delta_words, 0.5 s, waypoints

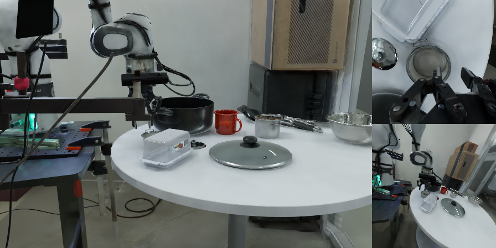R -142 271 1055, 1 100 -2, -99 1 -17, 38. Camera 346, 0 25 97, 100 0 0

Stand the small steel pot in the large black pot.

R right 2 down 33 away 6 tipaway 1 cw 1 tipleft 1 close 1
